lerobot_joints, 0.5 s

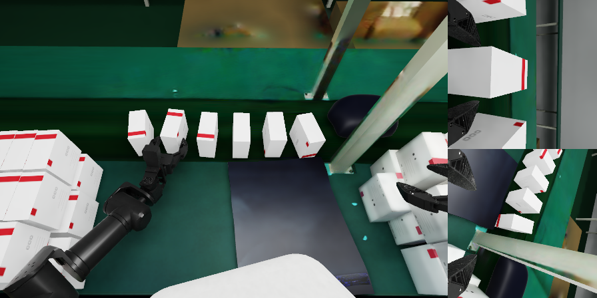R joints 3 -39 -39 -140 22 81 94, 390 -429 330, 70 31 -65, 44 -89 5, 92. L joints -28 36 -52 -73 50 -9 21, 653 221 77, 96 -12 -24, -12 -99 0, 82. Camera 152 17 856, 50 0 -87, 1 -100 0
{"right_j1.pos": 2.9, "right_j2.pos": -38.9, "right_j3.pos": -39.4, "right_j4.pos": -140.2, "right_j5.pos": 21.6, "right_j6.pos": 80.8, "right_j7.pos": 94.0, "right_grip.pos": 100, "left_j1.pos": -28.3, "left_j2.pos": 36.0, "left_j3.pos": -51.9, "left_j4.pos": -73.1, "left_j5.pos": 50.4, "left_j6.pos": -9.4, "left_j7.pos": 20.7, "left_grip.pos": 89}

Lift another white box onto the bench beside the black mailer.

{"right_j1.pos": -22.1, "right_j2.pos": -55.2, "right_j3.pos": 6.1, "right_j4.pos": -134.6, "right_j5.pos": 11.8, "right_j6.pos": 81.1, "right_j7.pos": 79.5, "right_grip.pos": 100, "left_j1.pos": -11.8, "left_j2.pos": 40.0, "left_j3.pos": -49.0, "left_j4.pos": -81.4, "left_j5.pos": 41.5, "left_j6.pos": -30.6, "left_j7.pos": 29.2, "left_grip.pos": 90}
